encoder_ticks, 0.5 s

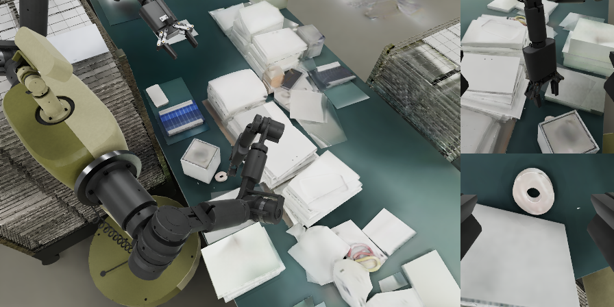R joints -45 80 55 -68 46 105 83, 416 -171 114, -16 21 -97, -78 -63 -1, 62. L joints -60 90 106 -98 -69 -90 -49, 456 92 539, -1 -90 -43, -100 0 2, 77. Camera -12 -624 1235, 36 38 -85, 73 -69 0
1541,2963,2675,1272,2575,3241,2993,62,1371,3077,3253,932,1267,1026,1487,77

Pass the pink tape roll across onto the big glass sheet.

1480,3009,2642,1360,2521,3122,2935,65,1371,3077,3253,932,1267,1026,1487,78
